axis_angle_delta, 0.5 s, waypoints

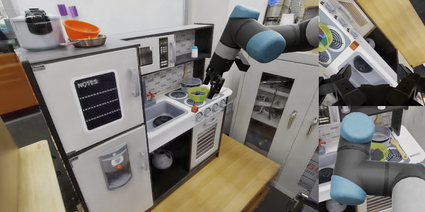R 592 -122 169, 34 3 -94, -69 69 -23, 85. Camera 225 445 464, 67 -57 -48, -67 -75 -5

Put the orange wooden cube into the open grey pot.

position: 7.7 -6.0 -9.4; rotation: 0.40 -0.19 -0.90 45.5
